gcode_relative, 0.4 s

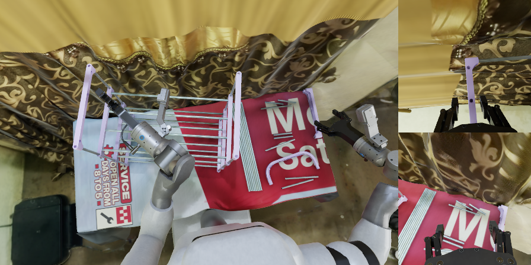R 369 -437 301, 77 29 -56, 37 -93 1, 72. L 481 270 498, 77 64 1, 0 1 -100, 36. Camera 197 44 1136, 22 -3 -98, -15 -99 0

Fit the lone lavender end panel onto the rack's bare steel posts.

M2
